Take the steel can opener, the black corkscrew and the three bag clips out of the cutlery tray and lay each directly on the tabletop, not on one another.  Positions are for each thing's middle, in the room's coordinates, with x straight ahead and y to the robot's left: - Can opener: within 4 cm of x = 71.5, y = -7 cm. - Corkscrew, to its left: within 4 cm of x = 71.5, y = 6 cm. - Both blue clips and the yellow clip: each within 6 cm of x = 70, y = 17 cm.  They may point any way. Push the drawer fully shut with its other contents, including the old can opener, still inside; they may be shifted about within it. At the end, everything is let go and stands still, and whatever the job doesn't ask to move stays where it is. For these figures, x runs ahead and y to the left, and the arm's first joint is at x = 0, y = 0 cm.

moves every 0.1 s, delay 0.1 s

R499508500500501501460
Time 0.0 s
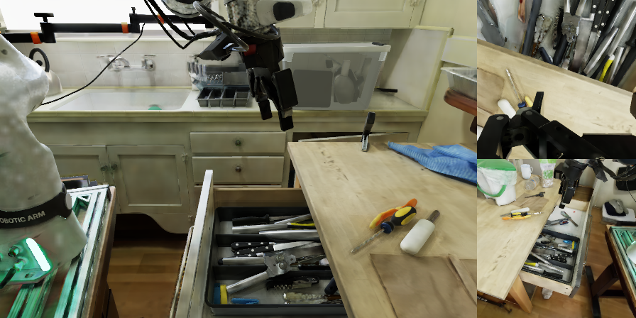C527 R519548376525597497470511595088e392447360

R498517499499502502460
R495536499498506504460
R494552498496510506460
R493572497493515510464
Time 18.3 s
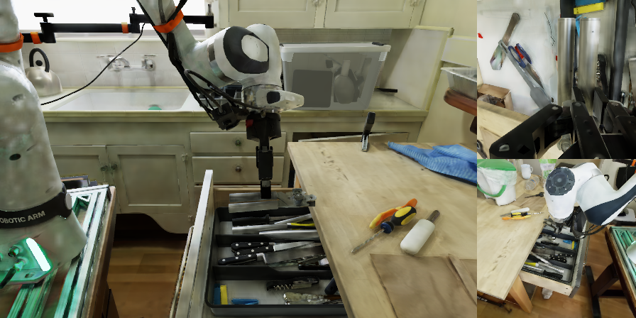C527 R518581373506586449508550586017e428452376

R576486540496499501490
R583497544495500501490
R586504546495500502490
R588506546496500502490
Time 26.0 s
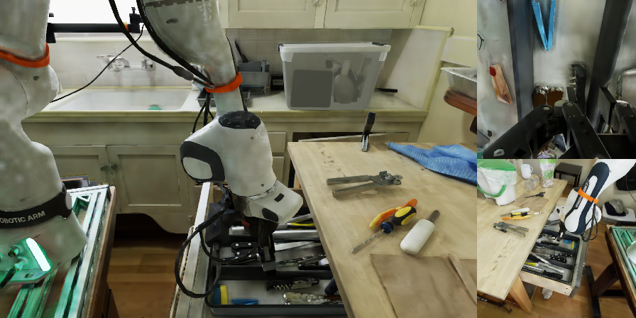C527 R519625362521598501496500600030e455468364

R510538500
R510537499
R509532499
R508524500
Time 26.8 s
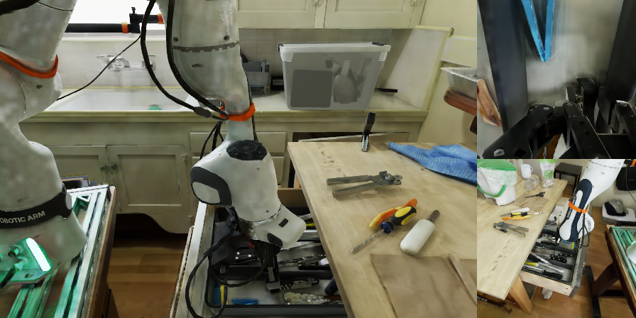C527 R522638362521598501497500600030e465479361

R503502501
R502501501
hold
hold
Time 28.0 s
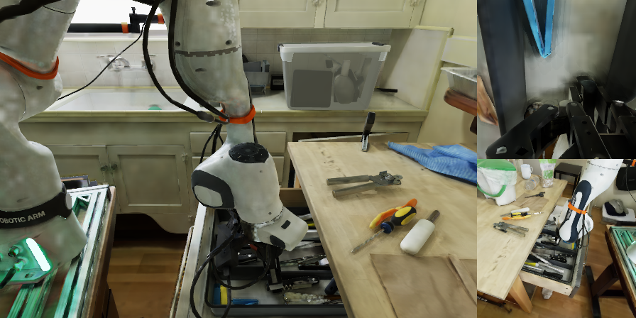C527 R523639362521598501496500600023e466480361

hold
hold
hold
hold
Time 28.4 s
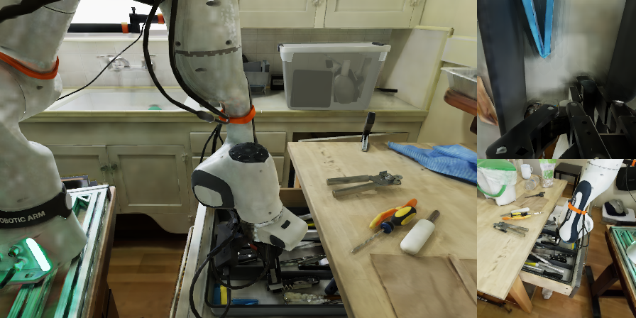C527 R523639362521598501496500600023e466480361

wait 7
R497494500
R496488500
R489473500
R483459500
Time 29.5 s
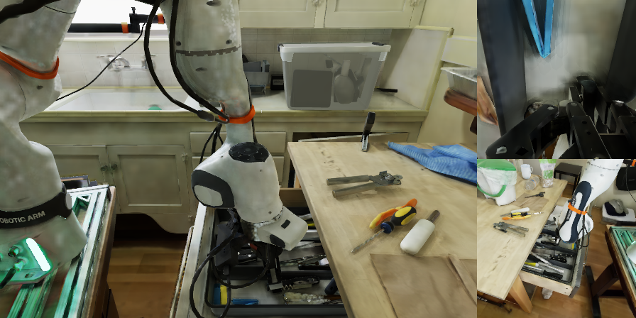C527 R523639362521598500496501600023e464478362

R471439500
R460423501
R453412503
R448406505
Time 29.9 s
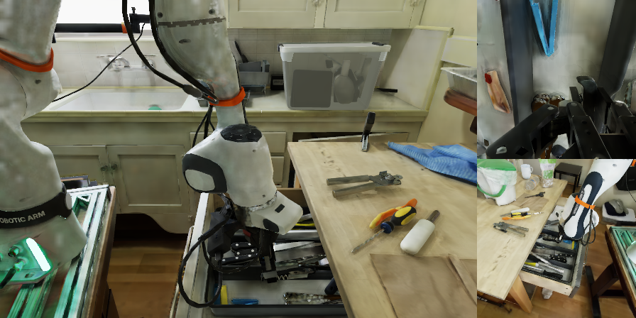C527 R517625361521598499496502600023e453467365

R454402514
R459402524503500500490
R471405537504500500490e378458456
R482406544504501501490e388471453
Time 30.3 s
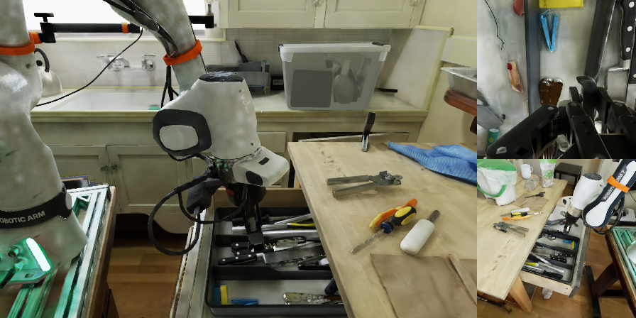C527 R510603364521598498495503600023e429453367

R502415552503501500490e417481467
R520425557
R537451559
R549475560
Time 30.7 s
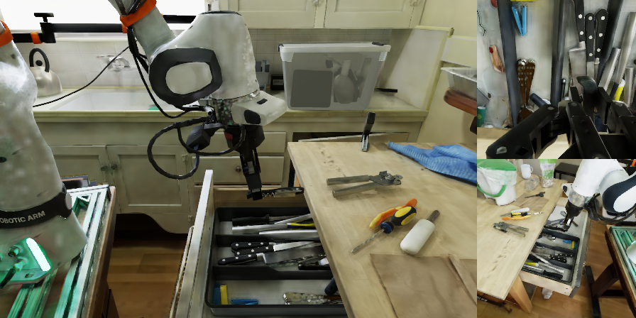C527 R513581381522597502495499600023e413448361

R557493560
R563503562499501503490
R567508563499501503490
R569508565499501503490
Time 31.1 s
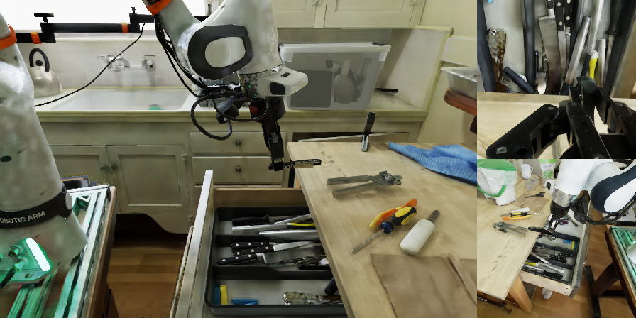C527 R528578398523597501495500600023e421450369

R569509565499501503490
R569508565500501503490
R562518556500501503490
R555527548
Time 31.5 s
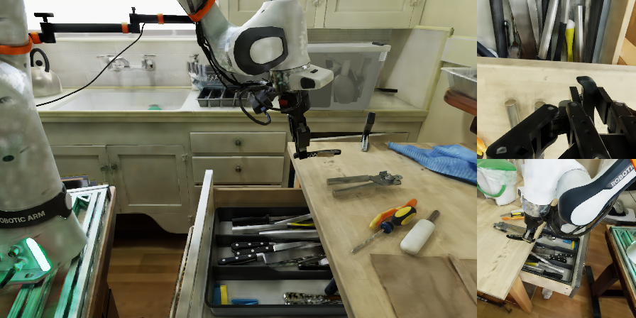C527 R546580416523597500495501600023e435457380

R541533533
R529534522501501503490
R519527514501501503490
R514519510
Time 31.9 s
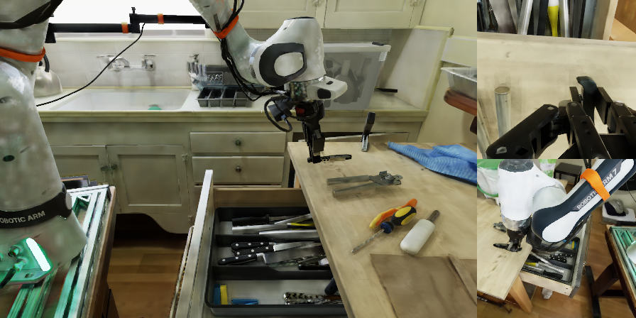C527 R554590422522598498496503600023e445465388

R510510508503500501490
R508504508503500501490
R506500507504500500490
R506499507504500500490
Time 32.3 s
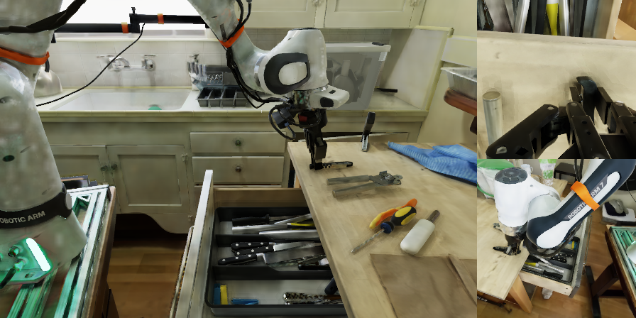C527 R556593423521598497496503600023e448468390

R505499506504500501490
R505499506504500500490
R505499506503500500490
R505499505
R504500503
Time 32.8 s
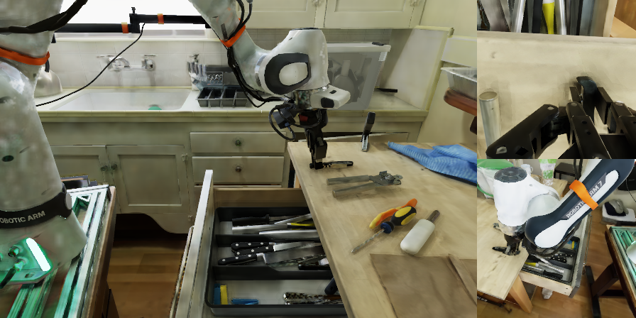C527 R556593424521598499497501600023e449468390

R503500502
hold
hold
hold
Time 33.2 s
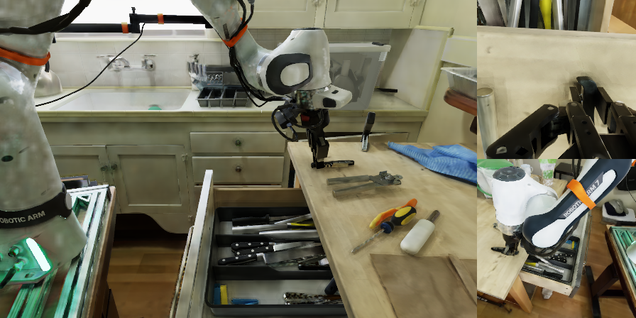C527 R557593424521598500496501600023e449469390

hold
hold
R499500500500500500514
R499500500500500500511
R499500500500500500511
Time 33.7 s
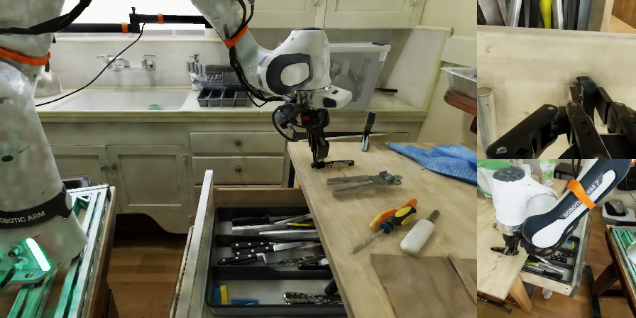C527 R557593424521598500496500600029e449469390

R499500500500500500505
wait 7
R497492499
R495484499
R489475492
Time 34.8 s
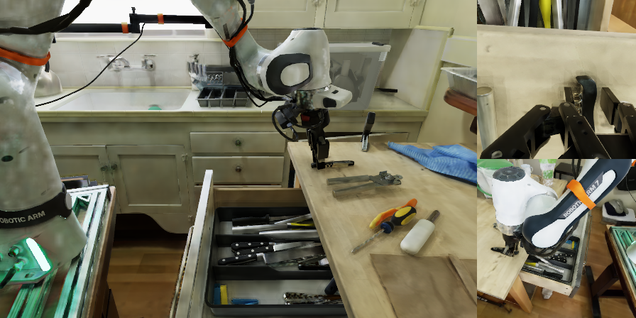C527 R557592425521598501496500600035e449468389

R482467485500500501500
R468472466498499504500
R456480448496499506500
R445488429494498509500
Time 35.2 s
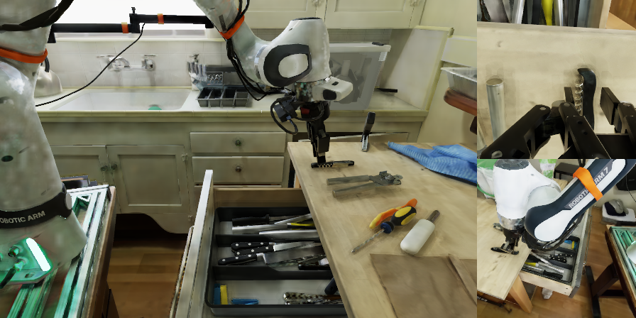C527 R555586420521598501496500600035e445464386

R438492418493498511500
R434493412492497512500
R432493412491497513500
R431493413491496513500
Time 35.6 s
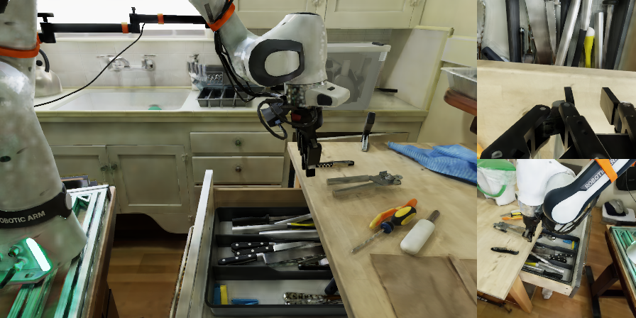C527 R541587397511599495494505600035e438457378

R431494415492496513500
R434504418493496511500
R437514420493497510500
R444534429495497508500
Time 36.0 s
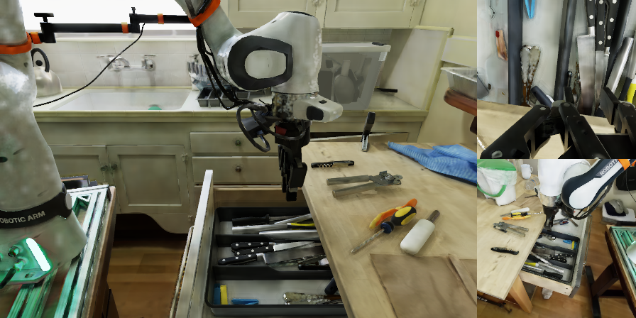C527 R524589373500599489490511599035e432453371

R453551439496498505500
R467565455497498502500
R478575466497498500500
R489572477
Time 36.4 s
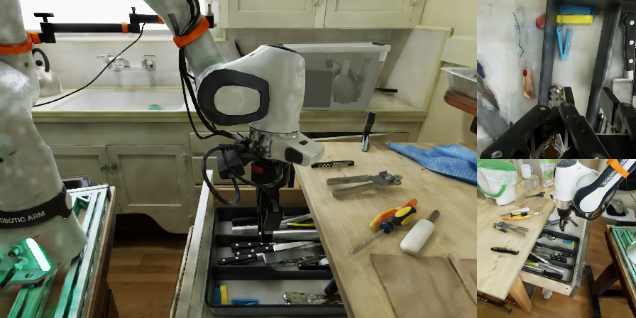C527 R512605357497599487489513599035e436455369

R495567484
R500551490
R503537494
R506521496
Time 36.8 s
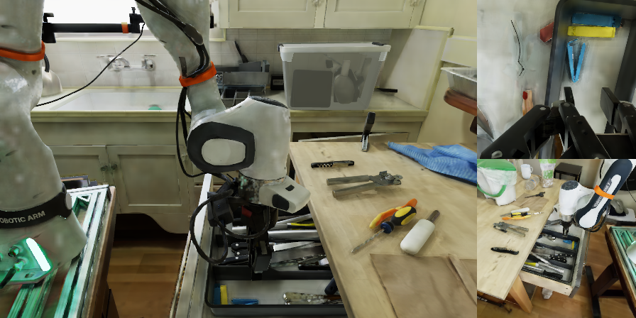C527 R509622354496599485488514598035e447462372

R507509498
R506503498
R505500499
R504500499
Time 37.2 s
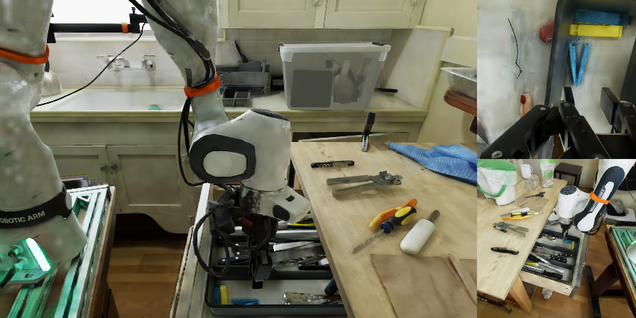C527 R510624353497599485488515598035e451465372

R504500499
R503500499
R502501499
hold
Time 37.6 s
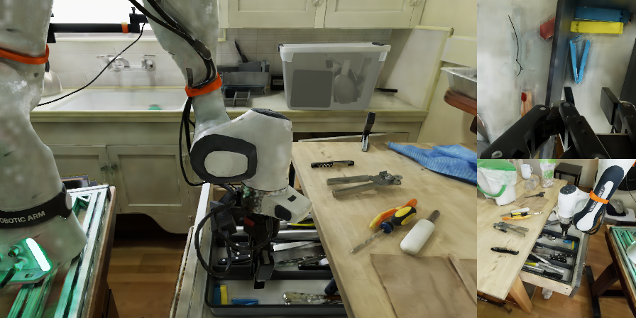C527 R511624353497599485488514598035e451465372

hold
hold
hold
hold
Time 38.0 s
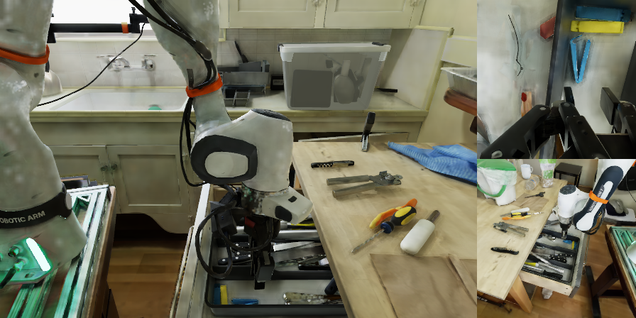C527 R511624353497599485488514598035e451465372

hold
hold
R500506500500500500489
R499513499500500500489
R499525498500500500491
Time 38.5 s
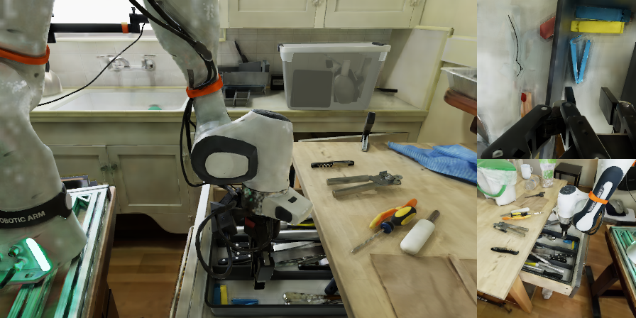C527 R511625353497599485488514598024e453466372

R499535496
R500535495
R501532495
R503523496
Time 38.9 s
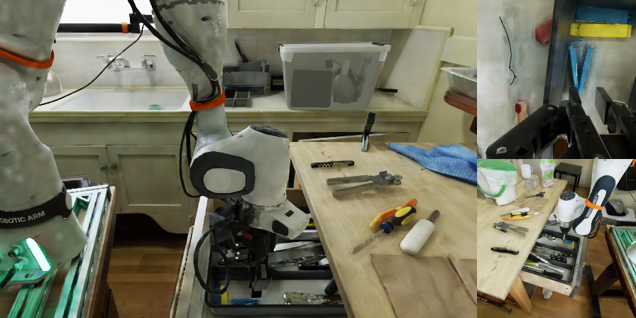C527 R510634352496599485488514598023e458471372

R503516498
R503510499
R503507499
R502503499
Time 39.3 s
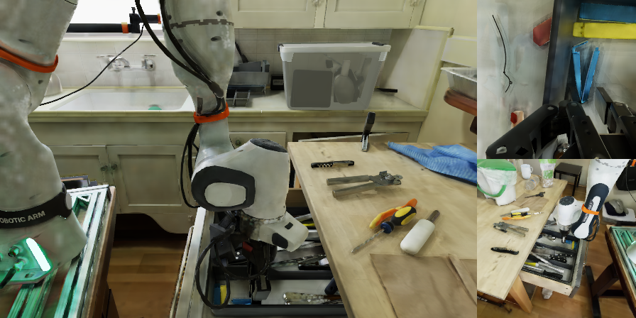C527 R510639352496599485488514598023e461475372

R502502499
hold
hold
hold
R501499500500500500477
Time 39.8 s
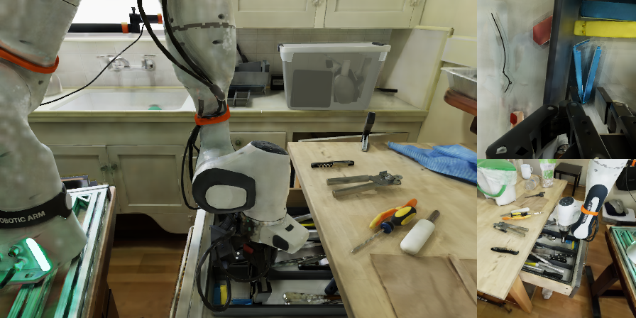C527 R510639351496599485488514598023e462476372

R500500500500500500477
R500500500500500500479
R500500500500500500487
R500500500500500500487
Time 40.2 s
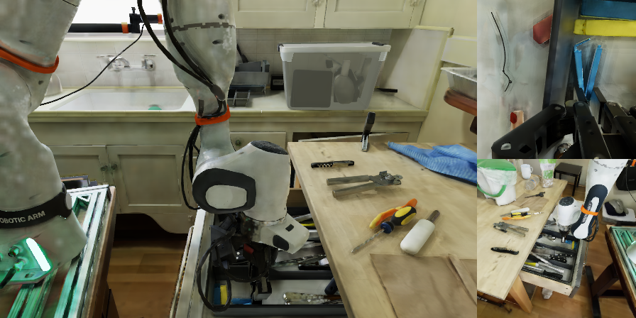C527 R511639351497599485488514598013e461475372

R500500500500500500487
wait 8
R500492501
R500485502
R501467506
R501448509
R500425514
R496408517
R492398521
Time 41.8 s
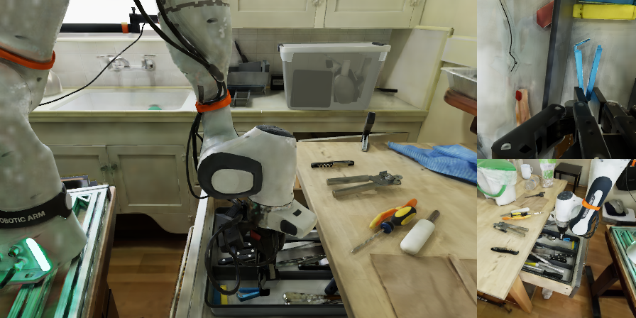C527 R516626354498599485488515598013e453468372

R489395523
R492401530
R496408536
R506424547
